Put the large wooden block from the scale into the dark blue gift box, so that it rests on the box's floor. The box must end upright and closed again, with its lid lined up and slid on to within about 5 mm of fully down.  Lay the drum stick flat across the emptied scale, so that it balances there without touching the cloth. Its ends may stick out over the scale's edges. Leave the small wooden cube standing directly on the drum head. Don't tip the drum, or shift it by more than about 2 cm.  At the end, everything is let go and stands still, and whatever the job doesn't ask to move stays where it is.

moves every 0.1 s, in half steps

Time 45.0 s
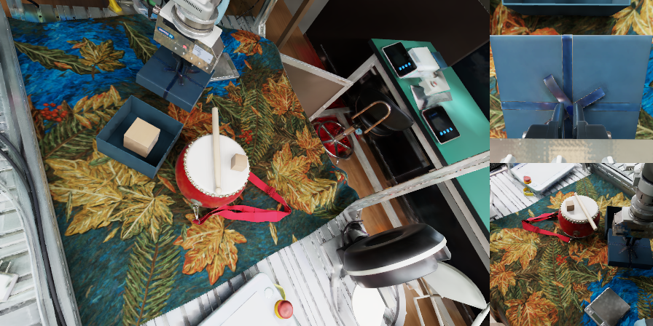C556 R513639379500600501594501465009

hold
hold
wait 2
R497498489
R488488458502500501491
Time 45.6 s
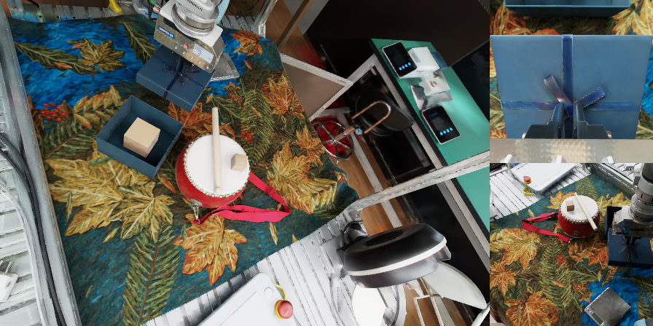C556 R513638379500600500594500465009

R474476412506500501491
R458468360510500503491
R445468317513500505491
R434480289514500507491
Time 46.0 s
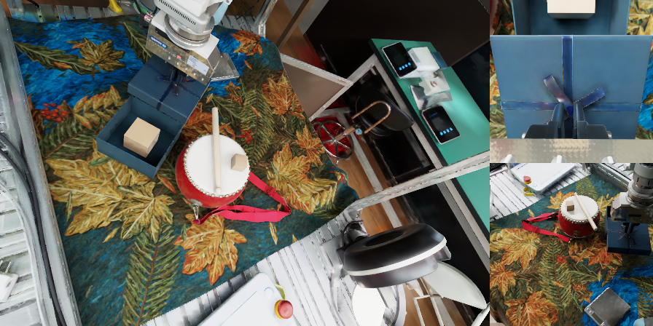C556 R509634364499600504594502465009

R431494283514500507491
R433508300512500507491
R445516342511500506491
R461516394508500502491
